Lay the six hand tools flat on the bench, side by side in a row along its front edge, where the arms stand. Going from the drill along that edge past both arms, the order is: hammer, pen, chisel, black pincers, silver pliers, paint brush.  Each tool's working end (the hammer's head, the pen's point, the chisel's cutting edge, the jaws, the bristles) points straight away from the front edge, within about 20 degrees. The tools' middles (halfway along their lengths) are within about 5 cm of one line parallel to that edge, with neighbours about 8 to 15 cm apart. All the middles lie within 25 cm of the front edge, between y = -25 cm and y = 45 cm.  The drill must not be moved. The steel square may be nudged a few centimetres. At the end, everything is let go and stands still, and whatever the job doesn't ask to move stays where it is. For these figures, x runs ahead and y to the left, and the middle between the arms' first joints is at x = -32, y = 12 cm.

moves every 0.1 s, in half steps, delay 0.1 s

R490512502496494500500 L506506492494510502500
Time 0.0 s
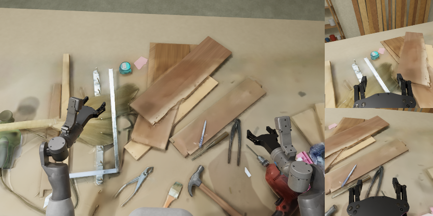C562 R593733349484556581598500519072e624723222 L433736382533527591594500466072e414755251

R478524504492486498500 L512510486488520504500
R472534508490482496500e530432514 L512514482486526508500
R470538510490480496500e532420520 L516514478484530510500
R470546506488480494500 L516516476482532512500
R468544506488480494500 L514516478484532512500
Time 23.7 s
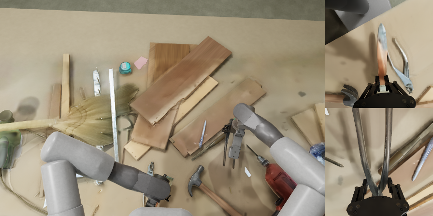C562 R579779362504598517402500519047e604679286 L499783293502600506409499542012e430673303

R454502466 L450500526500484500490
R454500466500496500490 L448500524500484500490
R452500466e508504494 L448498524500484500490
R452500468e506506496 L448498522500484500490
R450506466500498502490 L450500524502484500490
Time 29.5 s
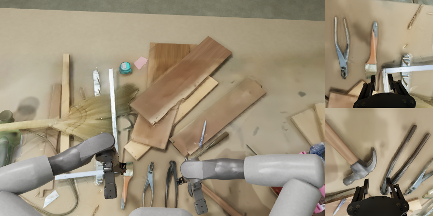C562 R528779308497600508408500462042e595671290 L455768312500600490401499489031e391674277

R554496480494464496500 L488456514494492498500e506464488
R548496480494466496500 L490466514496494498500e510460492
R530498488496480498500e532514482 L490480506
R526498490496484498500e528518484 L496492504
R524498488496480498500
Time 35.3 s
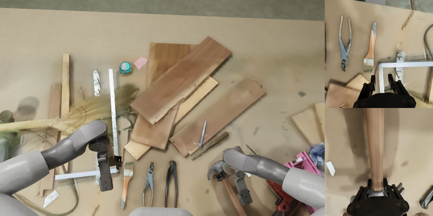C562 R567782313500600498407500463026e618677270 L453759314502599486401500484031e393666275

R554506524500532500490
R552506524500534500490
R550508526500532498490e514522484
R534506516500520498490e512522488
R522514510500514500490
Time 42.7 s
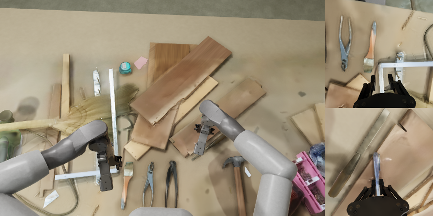C562 R549789367502599510404500526009e584691298 L453759314502599486401500484031e393666275

R502456502
R500450504
R498466504
R498484504
R500496502
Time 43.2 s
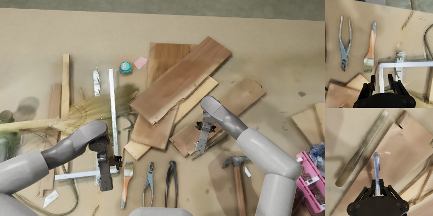C562 R550782367503599510404500526009e585687297 L453759314502599486401500484031e393666275

R500496502
R500496502
R500496502
R500496502
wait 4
R502500484500498500492
R504502466
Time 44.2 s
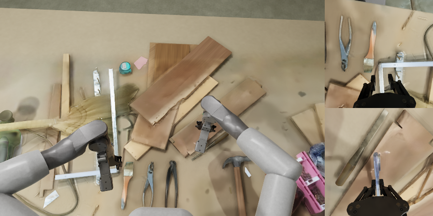C562 R549782366503599510403500526009e586687297 L453759314502599486401500484031e393666275

R508502454500496500492
R510502448500494500492
R512504446500494500492
R510504444500494500492
R510504444500494500492
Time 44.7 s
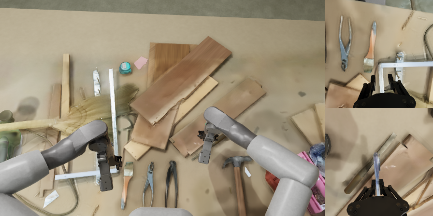C562 R551782354502599510403500522009e596684292 L453759314502599486401500484031e393666275

R510504444
R510504444500494500492
R510504444500494500492
R510504444500494500492
R510504444
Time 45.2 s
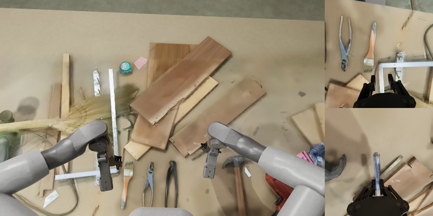C562 R553782341501599511402499517009e605682285 L453759314502599486401500484031e393666275

R510504444498496498492
R510504444498494498492
R510504444500494500492
R510504442500496500492
R510506442500496500492
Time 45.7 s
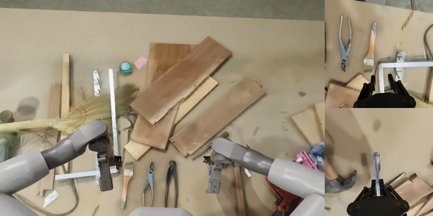C562 R555783327501599511401500513009e612681279 L453759314502599486401500484031e393666275

R510504444500494500492
R510504442500494500492
R510504444500494500492
R510508442
R510508446498496500492
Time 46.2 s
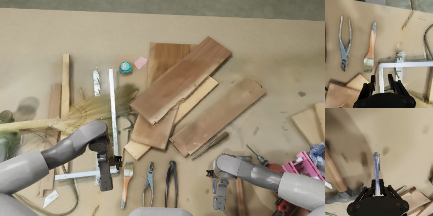C562 R558783313500599511400499508009e618682271 L453759314502599486401500484031e393666275

R506506464
R504512474
R504518476500498498492
R504522472
R502522480
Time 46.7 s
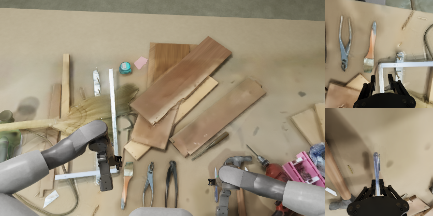C562 R559786306501599511400500506009e621683267 L453759314502599486401500484031e393666275

R502520486
R502520490
R500520490
R500514492
R502514496
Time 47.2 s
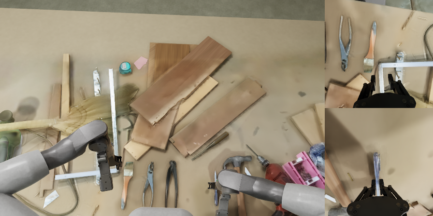C562 R559789303500599511400500506009e621684267 L453759314502599486401500484031e393666275

R502516498e502514498
R502514496e502514498
R500508496500500500514
R500504498500498500513
R500502498500500500510
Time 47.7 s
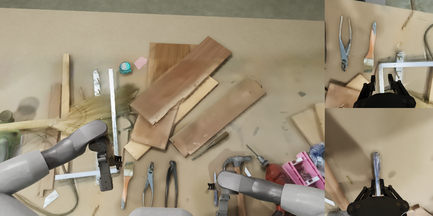C562 R559792303501599511400500505015e621686267 L453759314502599486401500484031e393666275

hold
hold
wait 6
R500474506498502500500
R502450512498504500500
R502440534498510502515
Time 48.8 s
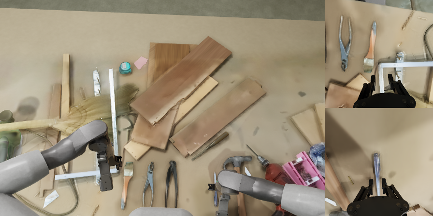C562 R559789303501600509400500507021e621685267 L453759314502599486401500484031e393666275

R504444544496516502515
R508464558496522500510
R506480562494524500500
R506492562494526500500
R506496564494526502500
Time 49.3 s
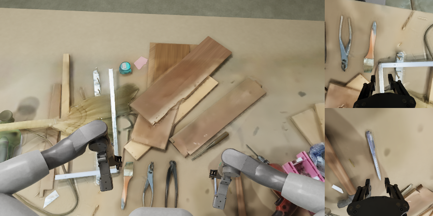C562 R560780313500600503403500524036e619682270 L453759314502599486401500484031e393666275

R506498560492526502500e470486536
R508500558492524502500e468486536
R510498560492524502500
R510498560492526504500
R508500558492526504500
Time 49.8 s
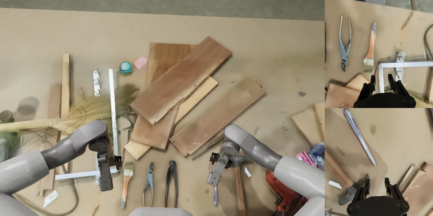C562 R562780327497600495411499546036e612680278 L453759314502599486401500484031e393666275

R506500558492526504500
R506500558492524504500e462498534
R506500558494524504500e460496534
R510500560494526504500
R508498556494524504500
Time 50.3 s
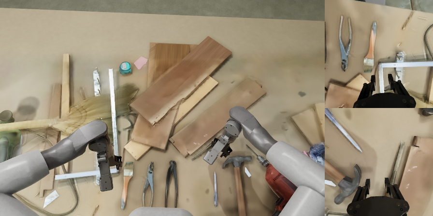C562 R563780341490599489424500565036e605681286 L453759314502599486401500484031e393666275

R506502534496514502500
R502500528498512504500
R500500528498512504500e474496516
R502500528498512504500e470494518
R506498524498508500500
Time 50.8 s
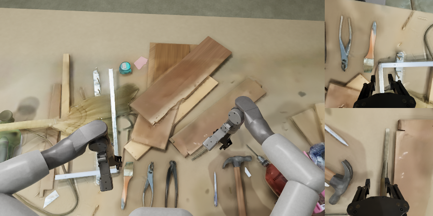C562 R563780349485598487433499575036e599683290 L453759314502599486401500484031e393666275

R506496518
R502500514498504500500
R502500514498506502500
R500500516500508504500
R498498516500508502500
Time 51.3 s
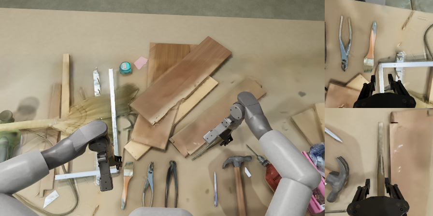C562 R565780354483598487439500579036e595684293 L453759314502599486401500484031e393666275

R498500512e482498510
R498500506e486494508
R504498504
R502494504
R500496504
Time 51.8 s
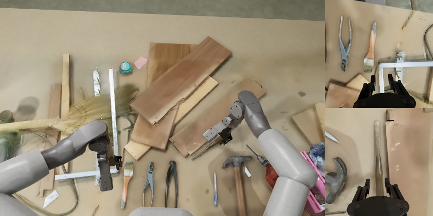C562 R565780355483598487441500581036e593684294 L453759314502599486401500484031e393666275

R500496502
hold
hold
hold
hold
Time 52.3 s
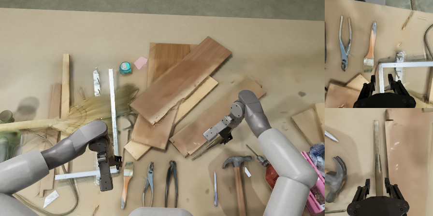C562 R565780356483598487441500581036e593684294 L453759314502599486401500484031e393666275

R498514500
R498528500
R500540498
R504544498
R502540498
R502536496
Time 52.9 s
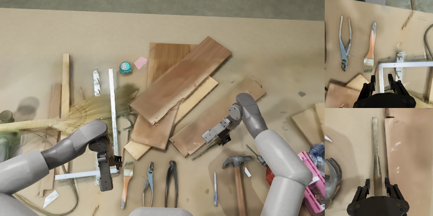C562 R564786356482598488441499581036e591688295 L453759314502599486401500484031e393666275

R502526496
R502520496
R502510498498500500464
R502506498498500500464
R502504500498500500477
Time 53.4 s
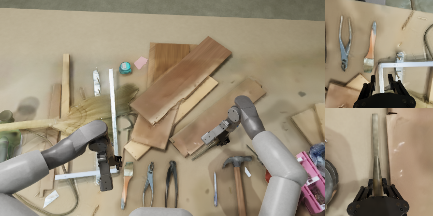C562 R564791356482598487441500581023e590691295 L453759314502599486401500484031e393666275

R500504500500500500478
R500504498500500500478
hold
R500482500
R500462500
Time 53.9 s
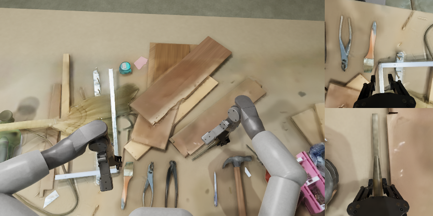C562 R564791356482597487440500580023e590690295 L453759314502599486401500484031e393666275

R500440502
R498430506
R498454506
R498480504
R500496500
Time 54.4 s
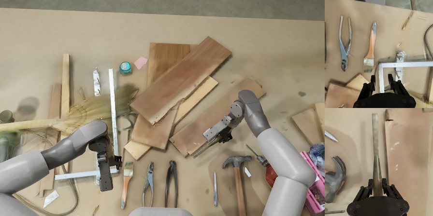C562 R564780356482597487440500580023e593684294 L453759314502599486401500484031e393666275

R500496502
R500496502
R500496502
R500496502
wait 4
R494500490500514500490
R488500478500526500490
R484500466500532500490
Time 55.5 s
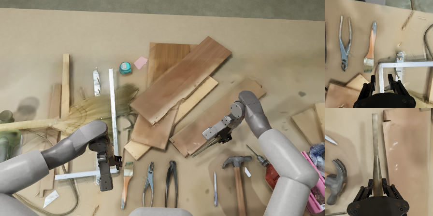C562 R564780355481598488447500584023e595683293 L453759314502599486401500484031e393666275

R484502460500534500490
R482502458500536500490
R482502458498538500490
R482500458498536500490
R482502460500536500490
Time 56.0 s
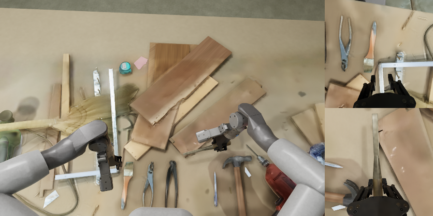C562 R559780346478598495478500598023e604678285 L453759314502599486401500484031e393666275

R480502458500538500490e540510466
R480502458500538502490e538516466
R476502458500536502490
R478504456498536500490
R476504456498536502490
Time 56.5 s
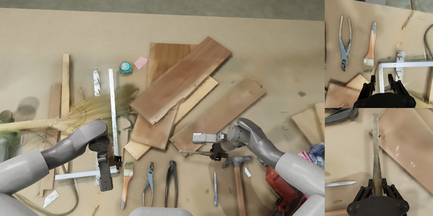C562 R555780337478598504514499599023e613680278 L453759314502599486401500484031e393666275

R478504456498536502490
R480504456498536500490
R478504456500536500490
R478506456500536500490
R478506454498536502490
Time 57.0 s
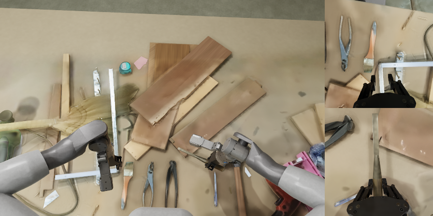C562 R550780328481597511548499588023e619685272 L453759314502599486401500484031e393666275

R478506456498536502490
R480506456498536500490
R478506456498536500490e502502498
R478504458500536500490e498490504
R484502460502536498490
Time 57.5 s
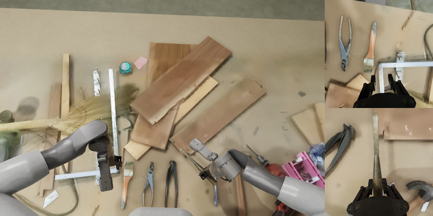C562 R545781318485597516576501565023e621692268 L453759314502599486401500484031e393666275

R482502458500536498490
R480504456498536498490
R480504458500536500490
R480504456500536500490
R480506452498536500490
